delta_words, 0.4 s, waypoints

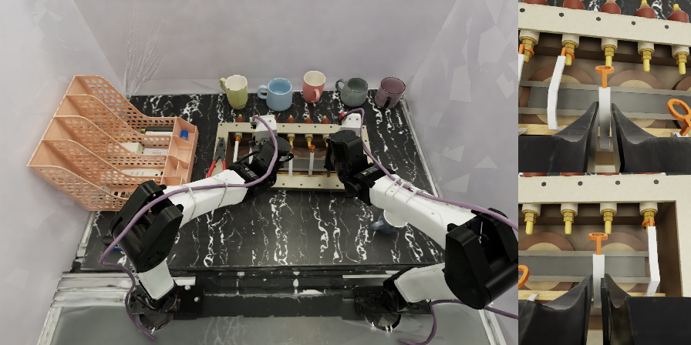R 199 705 481, 1 50 87, 100 5 -4, 10. L 14 705 490, 6 42 90, 99 -13 0, 9. Camera 847, -2 86 51, 100 2 0

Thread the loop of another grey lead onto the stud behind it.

R right 3 down 32 near 16 tipnear 19 ccw 1 close 10 L down 38 near 12 tipnear 22 cw 6 tipleft 1 close 9
